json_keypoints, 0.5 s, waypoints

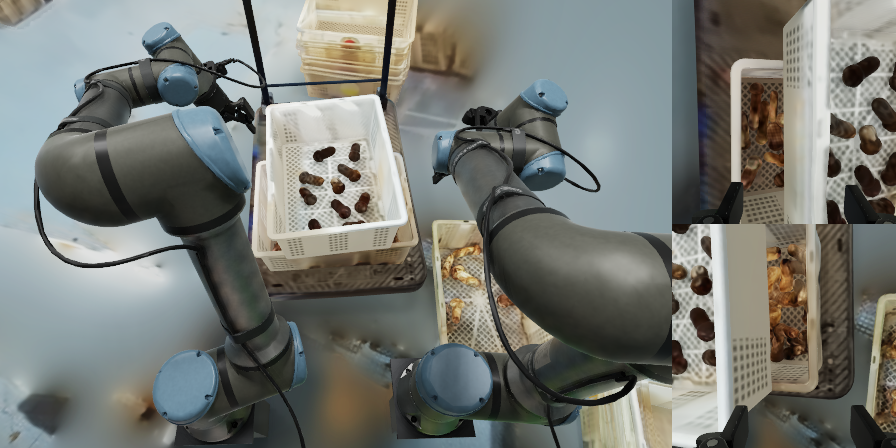R 462 -313 586, 13 33 -93, 3 -94 -33, 70. L 645 211 581, 2 -36 -93, 4 -93 36, 70. Camera -123 -35 1366, 52 0 -85, -3 -100 -1
{"right": {"points": [446.3, -352.8, 698.6, 460.4, -270.6, 601.2, 463.2, -355.5, 571.6]}, "left": {"points": [642.6, 254.9, 692.3, 647.0, 169.5, 596.9, 643.2, 253.3, 564.2]}}

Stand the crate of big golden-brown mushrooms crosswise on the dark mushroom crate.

{"right": {"points": [374.5, -406.4, 705.0, 386.4, -332.1, 601.2, 386.9, -419.2, 578.0]}, "left": {"points": [468.8, 143.7, 700.9, 476.5, 67.3, 598.5, 475.7, 153.2, 573.4]}}
